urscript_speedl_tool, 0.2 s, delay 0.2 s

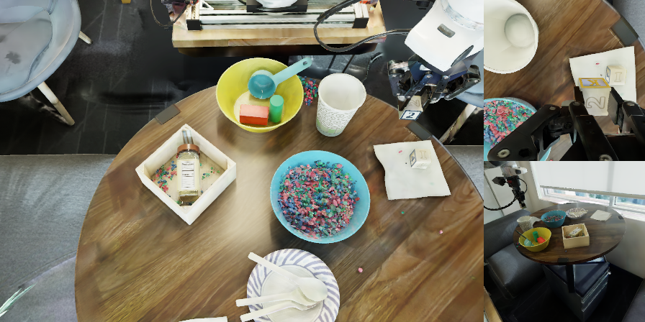R 286 560 392, -1 100 0, 100 1 -9, 29. Camera 728, 0 89 45, 100 0 0

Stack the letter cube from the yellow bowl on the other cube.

speedl(in_tool([-0.034, 0.106, 0.077, 0.00, 0.00, 0.00]), a=5)
rq_move(255)
